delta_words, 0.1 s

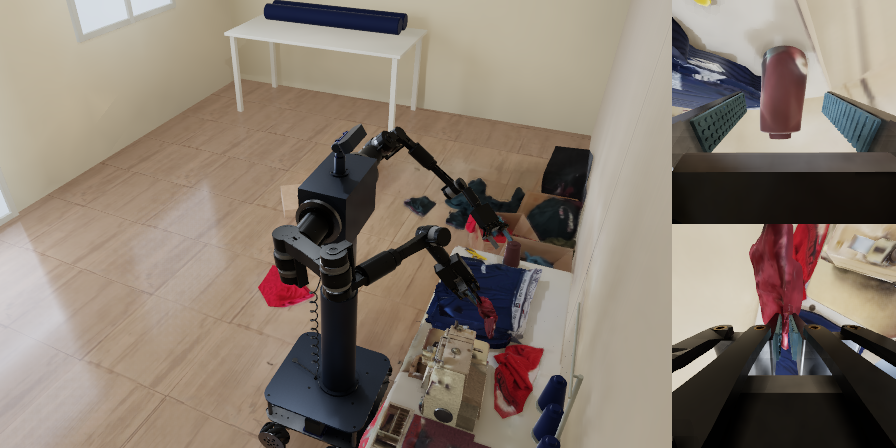R 487 1307 1415, 60 80 -1, -80 60 -3, 9. L 759 1491 1979, 49 51 -70, 82 0 57, 82. Camera 1574, 0 57 82, 100 0 0

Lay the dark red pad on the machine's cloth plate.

R right 3 down 26 away 3 cw 5 tipright 2 close 9 L right 0 tipaway 0 open 2
